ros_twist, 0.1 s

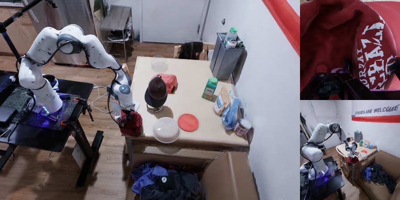R 530 64 43, -4 8 -100, -53 85 9, 65. Camera 825 -733 1253, -10 63 -77, 98 18 1

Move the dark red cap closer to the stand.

twist: {linear: {x: 0.039, y: 0.001, z: 0.096}, angular: {x: 0.00, y: 0.00, z: 0.00}}
gripper: {position: 0.025}
